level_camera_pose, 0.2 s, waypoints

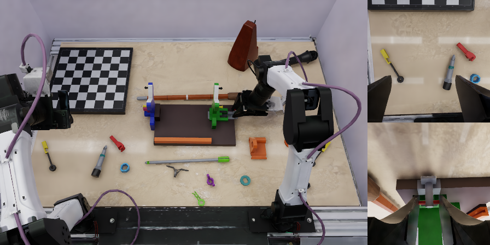R 182 920 538, -23 97 -3, -1 -3 -100, 26. L -377 726 407, 0 77 64, 100 0 0, 86. Camera 957, -1 88 48, 100 1 0
R545730384477597497499497400026 L406682352500577564600500500086

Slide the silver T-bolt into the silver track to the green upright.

R545730384476597497500497400015 L406682352500577564600500500087
